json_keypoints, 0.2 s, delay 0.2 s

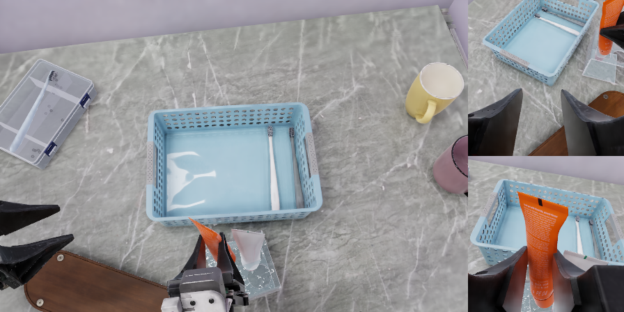R 245 31 171, 100 -3 0, -3 -98 18, 26. L 286 228 223, 43 -88 -21, -90 -44 0, 44. Camera 134 15 743, 38 -6 -92, -14 -99 0
{"right": {"points": [125.4, 35.0, 171.9, 246.1, 53.3, 167.3, 244.6, 8.5, 175.6]}, "left": {"points": [234.6, 333.5, 248.0, 257.3, 214.0, 223.3, 314.6, 241.8, 223.2]}}

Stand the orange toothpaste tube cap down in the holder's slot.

{"right": {"points": [123.2, 32.0, 157.2, 243.5, 37.8, 155.1, 242.8, 18.0, 158.4]}, "left": {"points": [234.4, 333.2, 248.2, 256.7, 213.5, 223.5, 314.7, 241.7, 223.5]}}
